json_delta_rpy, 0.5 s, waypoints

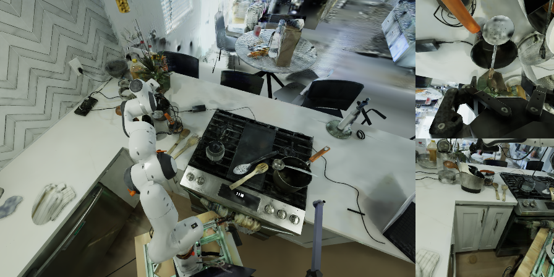R 862 -47 251, 57 -16 -80, 26 97 -1, 85. Camera -124 -105 1097, 54 -18 -82, -31 -95 0

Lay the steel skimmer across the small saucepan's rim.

{"arm": {"position": {"x": -8.5, "y": 3.0, "z": -1.1}, "rotation": {"roll": -0.1, "pitch": 0.9, "yaw": 0.0}}}
